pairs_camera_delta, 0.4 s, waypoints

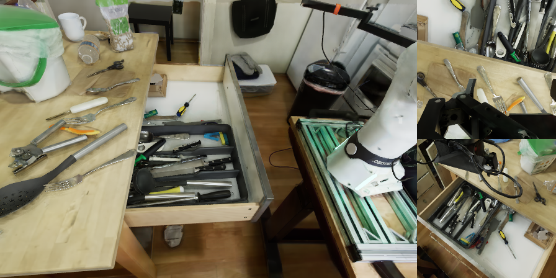R -84 -312 474, -25 64 73, 30 77 -57, 83. Camera 457, 7 -65 -75

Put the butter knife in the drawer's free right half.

position x=-156 y=+5 z=+112 rotation rx=-1.1 ry=-12.9 rz=-6.2
